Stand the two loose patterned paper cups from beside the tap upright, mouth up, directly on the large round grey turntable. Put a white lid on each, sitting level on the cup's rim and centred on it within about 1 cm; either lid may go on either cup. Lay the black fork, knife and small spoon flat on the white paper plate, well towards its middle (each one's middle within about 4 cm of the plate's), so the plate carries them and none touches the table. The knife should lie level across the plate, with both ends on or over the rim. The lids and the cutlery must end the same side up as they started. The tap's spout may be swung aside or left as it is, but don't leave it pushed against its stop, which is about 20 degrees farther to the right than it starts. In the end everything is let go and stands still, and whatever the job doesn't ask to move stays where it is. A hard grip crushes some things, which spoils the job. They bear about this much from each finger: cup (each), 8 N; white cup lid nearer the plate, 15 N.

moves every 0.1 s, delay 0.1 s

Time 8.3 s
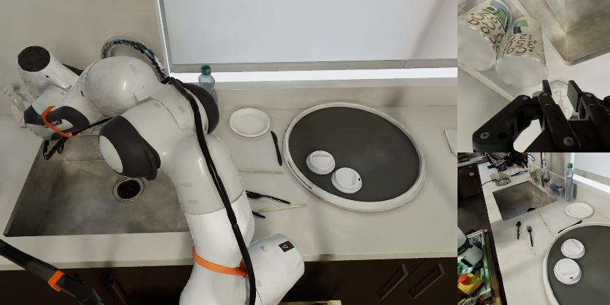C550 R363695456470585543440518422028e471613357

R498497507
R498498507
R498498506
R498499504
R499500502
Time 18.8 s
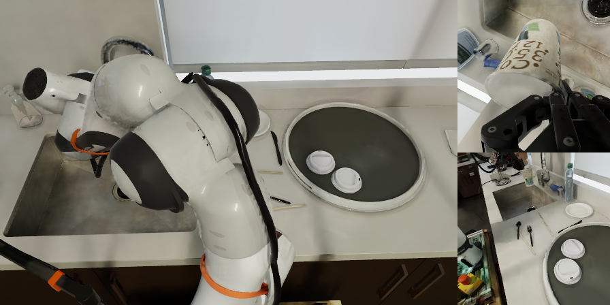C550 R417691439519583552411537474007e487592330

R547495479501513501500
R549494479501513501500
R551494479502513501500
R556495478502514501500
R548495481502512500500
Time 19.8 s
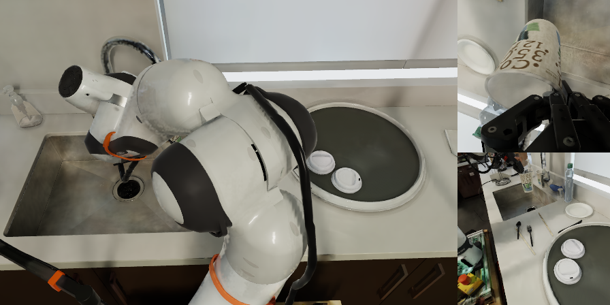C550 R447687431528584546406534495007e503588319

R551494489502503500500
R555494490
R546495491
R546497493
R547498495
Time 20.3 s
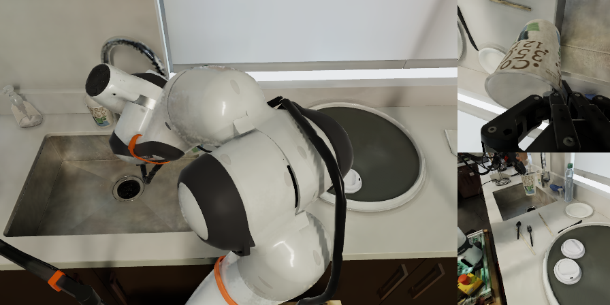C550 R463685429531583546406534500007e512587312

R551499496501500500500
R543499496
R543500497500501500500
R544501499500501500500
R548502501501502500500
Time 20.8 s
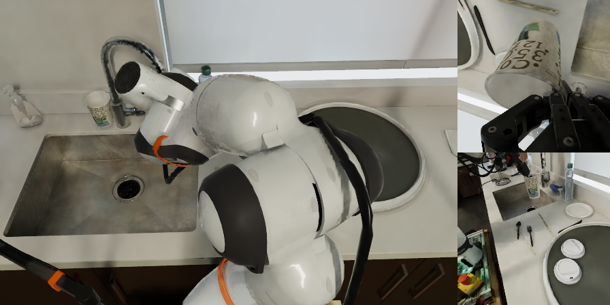C550 R479684429531583545406534502007e518588306

R541503501
R542504501501502501500
R543504502500502501500
R547505503500503500500
R539504502
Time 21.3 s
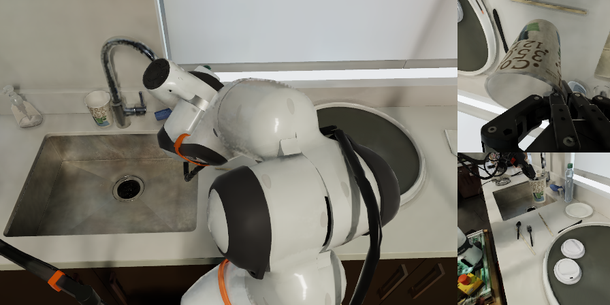C550 R494685432533584544406534506007e521588303

R540504502501503500500
R541505503501503500500
R547505504501504500500
R539505503
R540505503500503500500
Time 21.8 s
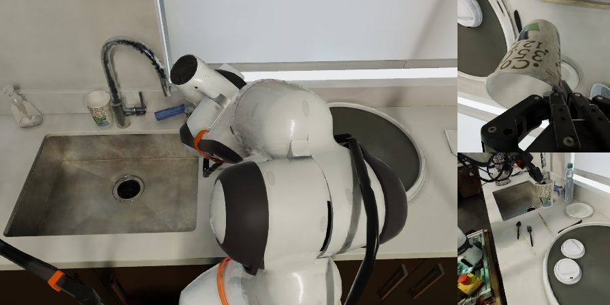C550 R509685435535583542407534511007e522589302

R541506504500503500500
R546506506500504500500
R539506506
R541506508500503499500
R542506510500503499500
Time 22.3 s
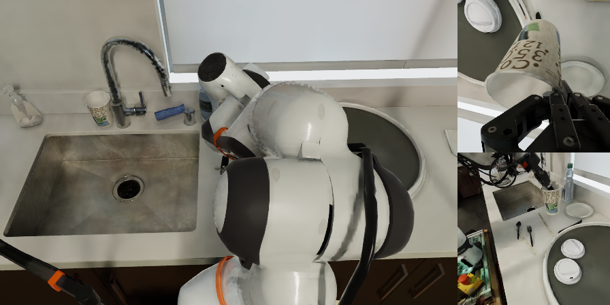C550 R524686435536584540407532516007e523589301

R547506513500504498500
R541505512500503498500
R542505513500504498500
R544505514500504498500
R549505515499504498500
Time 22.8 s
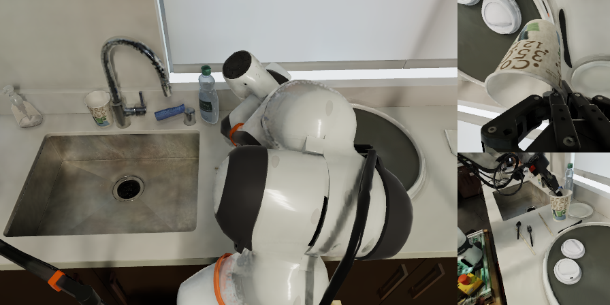C550 R538687438537584539407531521007e523589304

R541505513499503498500
R542506513499504498500
R543506513499505499500
R547507514499505499500
R540506512499504499500
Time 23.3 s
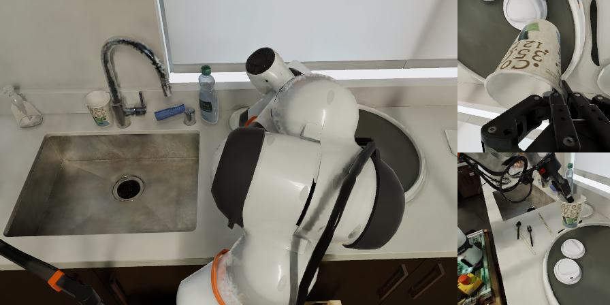C550 R553688441540584537409532526007e521588309

R542506513499504499500
R544506513499505499500
R549506514499505499500
R542506512499504499500
R543506513499504498500
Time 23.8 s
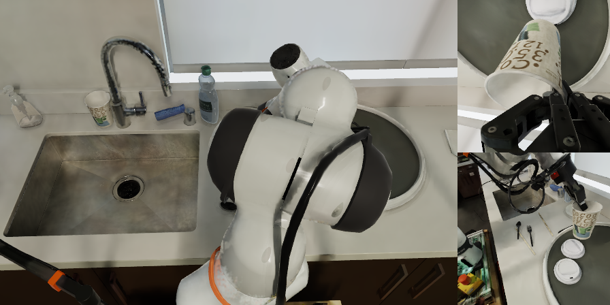C550 R568688443541584535410531531007e520588316

R544507513499505498500
R549507514499505498500
R542506512499504498500
R543509514501505500500
R544513516502507502500
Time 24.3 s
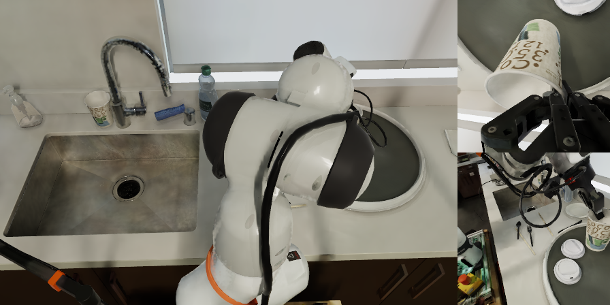C550 R582690446542584533412530536007e518589326

R547516517503508504500
R541528516503507503500
R531539515503505503500
R521549514502504503500
R513544511501503501500
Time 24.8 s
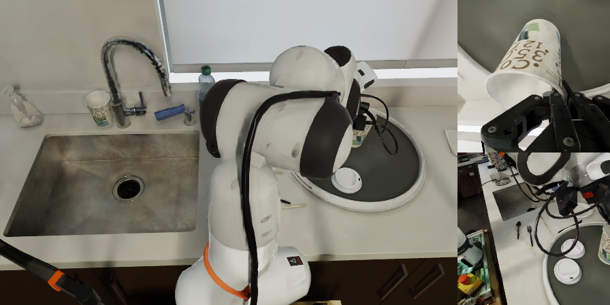C550 R595696450538586535413521544007e515593339

R510534508
R507522506
R504514505
R504507504
R503506502
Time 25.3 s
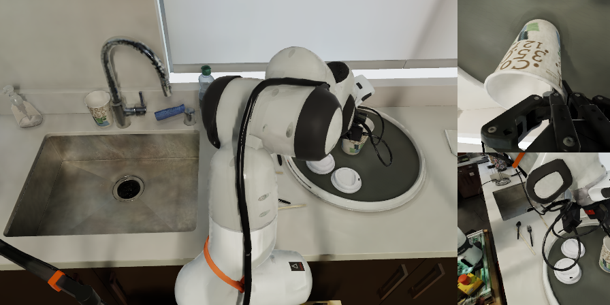C550 R597706452539585535414521546007e515597348

R503506502
R503506502
R503506502499500500521
R503506502499500500521
R503506501499500500518
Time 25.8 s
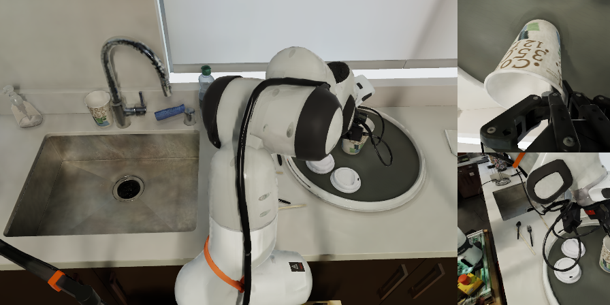C550 R597707452539585535414520546014e515597348

R502504502499500500509
R501501502
R500498501
R500497500
R499498499
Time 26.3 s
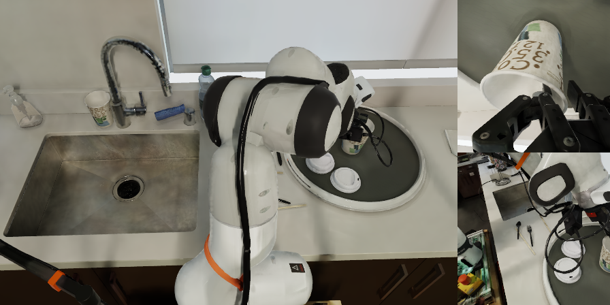C550 R598709453539586534414521546028e516598350

R499498498
R499499498
R499499498
R497495496
R494491495
R487475489
R480461482
R481465482
R482478483501502503500
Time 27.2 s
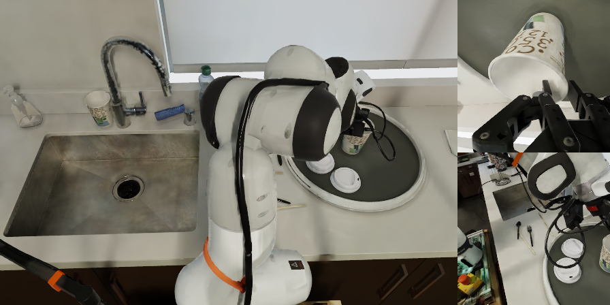C550 R597702453541585534414523544028e515597347

R486493484501502504500
R490502486500502503500
R491506489499502502500
R492505491
R493502493
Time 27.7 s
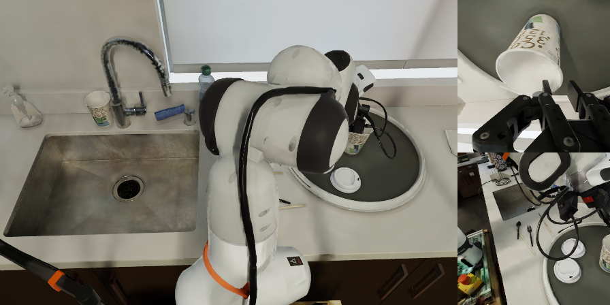C550 R595698450539585534413522545027e515593340

R495500495
R498498497
R499498499
hold
hold
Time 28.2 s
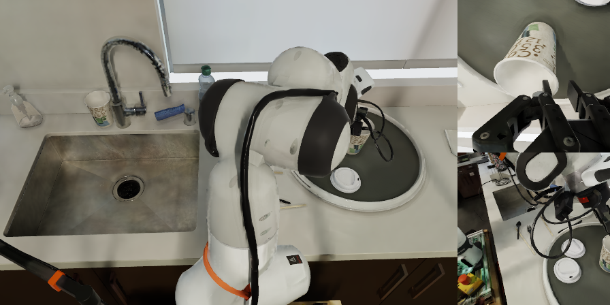C550 R593698448538586534414521546027e515593338

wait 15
R501499501
R501499501
R501498501
R486498501501497500500
R471497501501494500500
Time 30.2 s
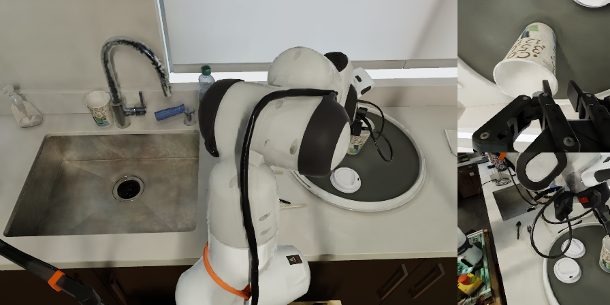C550 R593698448539586534414521546027e515593338

R466496500501494500500
R456496497502492501500
R451495493502491502500
R447495490502490503500
R455495490502492504500
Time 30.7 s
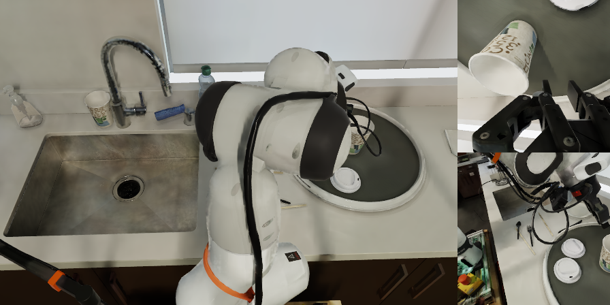C550 R581698451539585536411525538027e514592335

R453495489502492504500
R451495489502491504500
R445495490501490503500
R452496490501492503500
R450496490501491503500
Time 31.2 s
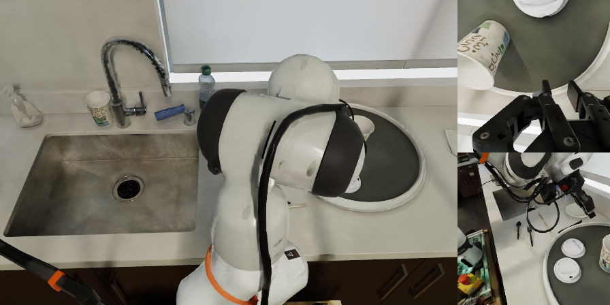C550 R566697450534585541407524529027e516590328

R450495489501491503500
R445495489500490503500
R454495489500492503500
R453495489500492503500
R452495489500491502500
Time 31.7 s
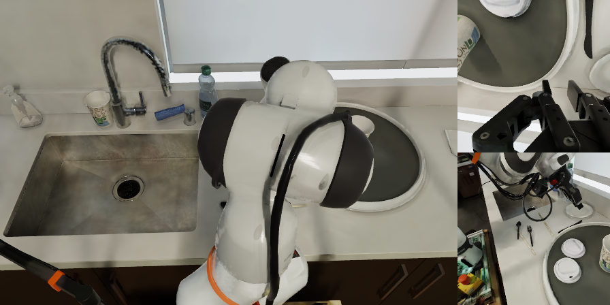C550 R551696450529585545405523519027e517589322

R447496488500490502500
R454496488500492502500
R454496487500492502500
R453496486500492502500
R449496485500491501500
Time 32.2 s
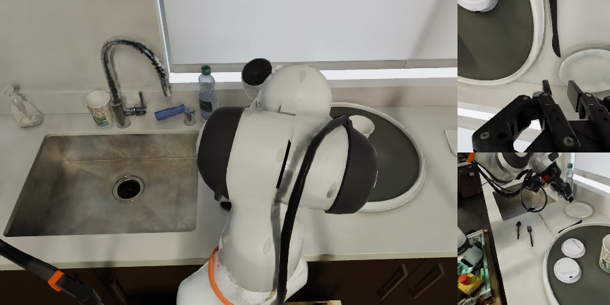C550 R535696450524585548403522510027e517588318

R456496486500493501500
R455496485500493501500
R455496484500493501500
R450496483500492501500
R459497484499494502500
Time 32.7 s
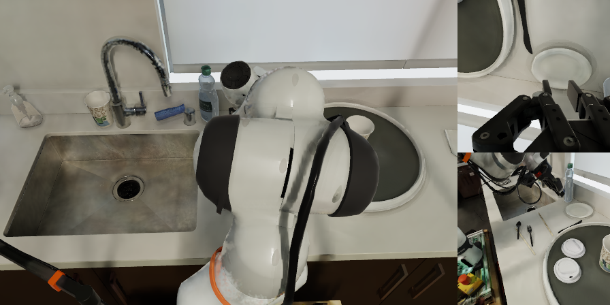C550 R519695448520584550402522501027e516588316

R458497484499494502500
R456497484499494502500
R451497483499494502500
R458498484498495501500
R457498485498496502500
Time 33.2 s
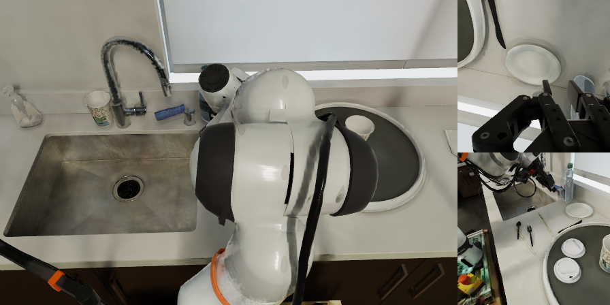C550 R504695446515585551403522493027e516588314

R456498486497496502500
R451498486497496502500
R459497487498497502500
R458497489498497502500
R458496491498497501500
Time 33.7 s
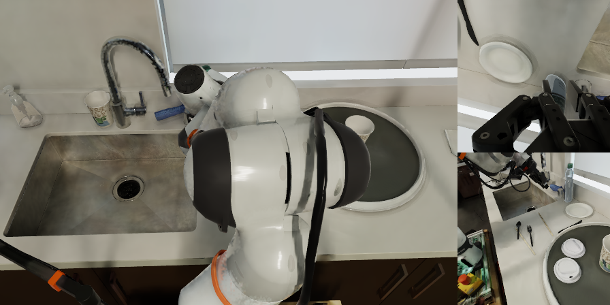C550 R488695443512586550403521488027e514587314

R454496492497497501500
R460496494497498501500
R458497497497497501500
R457499499497496501500
R452501500497496500500
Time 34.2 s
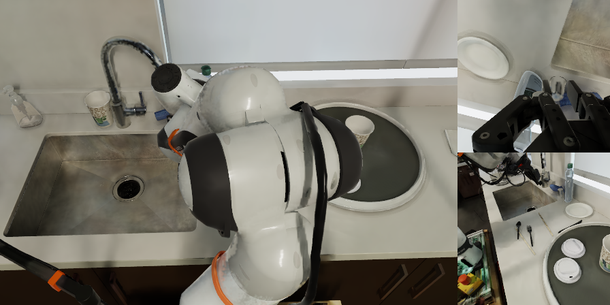C550 R473694441509587549403519483027e512587315

R460502500497496500500
R458502503498495500500
R456502505498495500500
R452502506498494500500
R459502505498495500500
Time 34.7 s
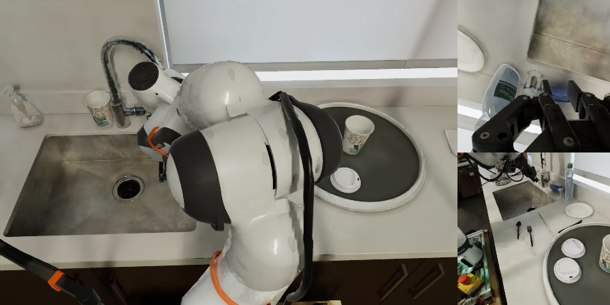C550 R458694441505587548404518477027e507588319

R458502507498494499500
R457502510498492499500
R452501512498491499500
R460501510498492499500
R458502513499491499500
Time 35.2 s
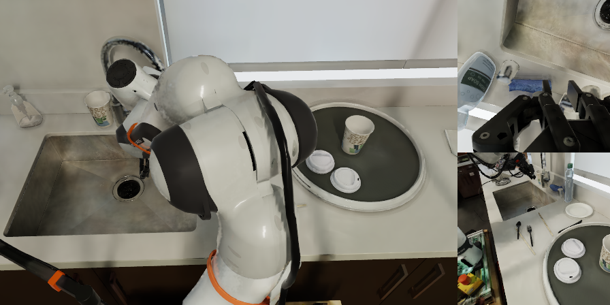C550 R443694443501588548406517471027e501589324

R457503515499489498500
R453502517499488499500
R460502515499490499500
R458502518500489499500
R456502520501488500500
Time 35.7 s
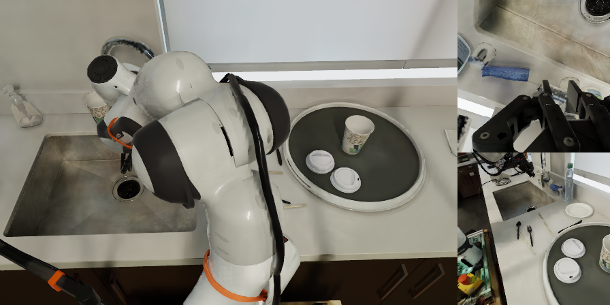C550 R429694447498588548409518462027e494591331

R452501522501486500500
R458501519501488500500
R457502521501488501500
R454502522501487501500
R450501524501486501500
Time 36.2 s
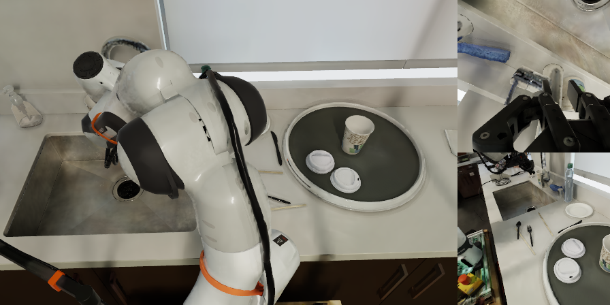C550 R415695453493587548414519452027e487595337

R458501521501488501500
R457501523502488501500
R456501525502487501500
R453500526502486502500
R459500524502488502500
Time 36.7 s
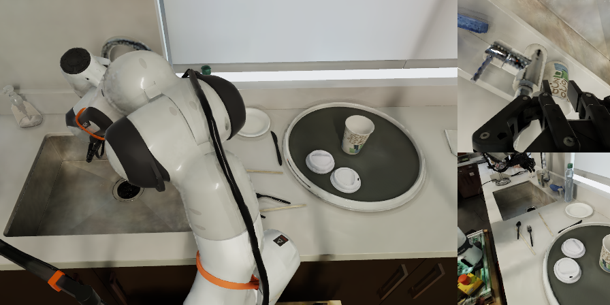C550 R401696459486587548421520442027e480600343

R462500523502489502500
R466500520501490502500
R469499518501490502500
R472498516501491501500
R477498514501492501500
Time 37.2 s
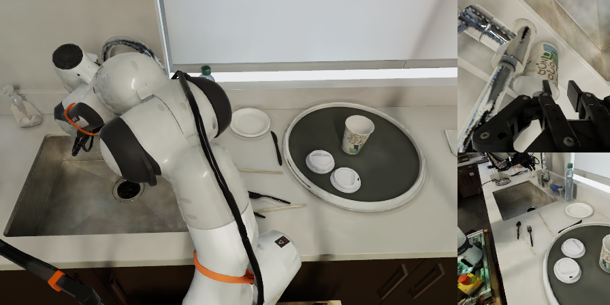C550 R390696464481586548427520435027e475605349

R480498512501493501500
R483498510500494501500
R484498509500494501500
R485498508500495501500
R485498508500495501500
